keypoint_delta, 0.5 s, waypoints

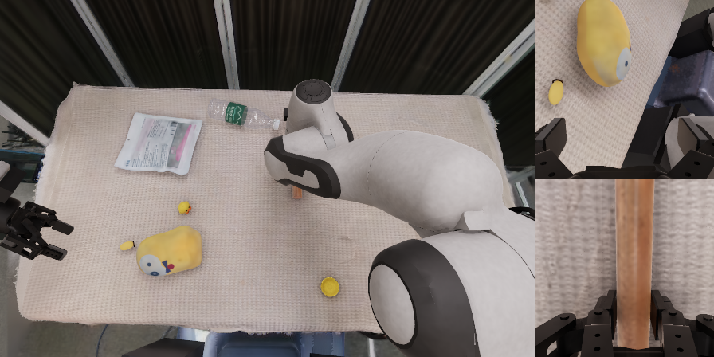R 90 830 374, -1 100 0, 100 1 0, 25. L -423 665 110, 66 69 -30, 37 -64 -67, 85. Camera 855, 1 93 36, 100 -1 0

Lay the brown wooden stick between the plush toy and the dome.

R500500500525500500475500500 L490488499499501499499501499
